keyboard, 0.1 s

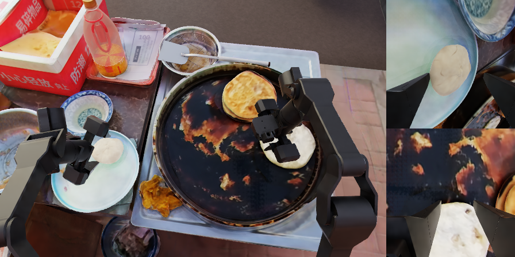R 214 673 309, -24 97 -4, -23 -2 97, 51. L -273 687 286, 24 88 41, 42 -48 77, 86. Camera 753, 0 89 46, 100 0 0

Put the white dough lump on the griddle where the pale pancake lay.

L> d1 r3 w2
